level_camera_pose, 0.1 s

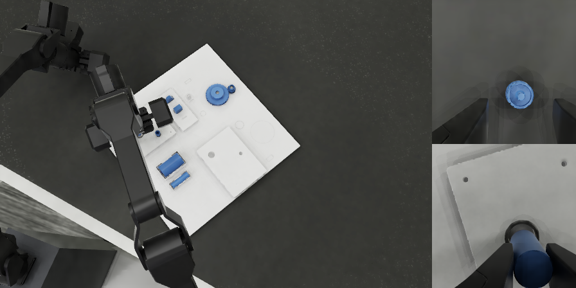R -201 829 293, -9 97 22, 92 0 38, 12. L -358 862 488, 8 93 36, 98 0 -21, 29. Camera 897, -1 96 29, 100 1 0
R450707323491597522592500538012 L411715372508593536598500479029

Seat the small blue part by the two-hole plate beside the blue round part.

R450709323491597523592500538007 L411717373508593536598500479029
